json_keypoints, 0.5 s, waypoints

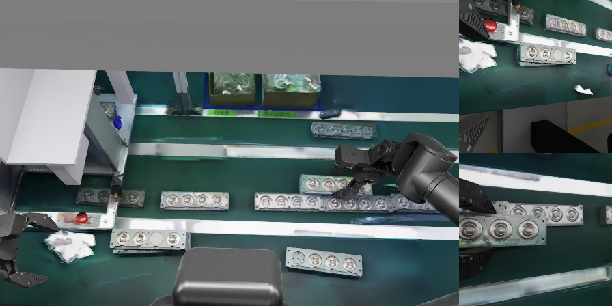R 439 -301 66, 0 35 -94, 100 -1 0, 54. L 190 422 169, 0 -50 -87, -100 0 0, 108. Camera -7 -16 1155, 45 2 -90, 4 -100 -1
{"right": {"points": [438.5, -343.5, 178.1, 401.9, -300.8, 65.8, 475.8, -301.5, 65.8]}, "left": {"points": [190.3, 481.8, 273.1, 126.3, 421.9, 169.3, 254.1, 422.0, 169.0]}}

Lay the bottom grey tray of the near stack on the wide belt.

{"right": {"points": [503.9, -360.1, 126.8, 472.9, -319.2, 14.3, 532.8, -318.4, 14.0]}, "left": {"points": [190.2, 481.7, 273.1, 126.1, 421.8, 169.2, 253.9, 421.9, 168.9]}}
